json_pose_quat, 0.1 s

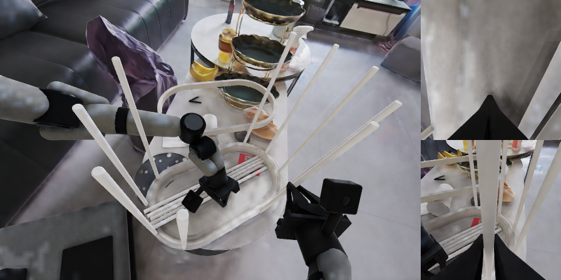R 619 10 220, 32 87 -36, 94 -34 1, 10. L 522 63 15, 19 -49 -85, -37 77 -52, 0. Camera 382 -58 565, 25 52 -82, 95 -28 11
{"right": {"position": [0.619, 0.010, 0.220], "rotation": [0.321, -0.676, -0.474, -0.464], "gripper": 0.010}, "left": {"position": [0.522, 0.063, 0.015], "rotation": [0.041, -0.208, 0.939, -0.269], "gripper": 0.000}}

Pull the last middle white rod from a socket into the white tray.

{"right": {"position": [0.625, 0.012, 0.228], "rotation": [0.327, -0.681, -0.474, -0.453], "gripper": 0.006}, "left": {"position": [0.521, 0.064, 0.012], "rotation": [0.037, -0.208, 0.942, -0.262]}}
